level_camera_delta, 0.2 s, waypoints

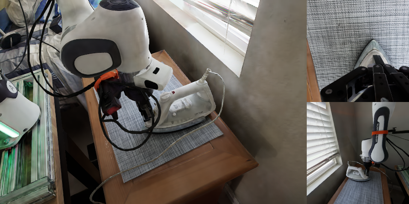R -86 470 359, -2 100 0, -36 0 93, 0. Camera 538, -10 74 66, 99 13 0

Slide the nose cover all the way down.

R502508503501500498501
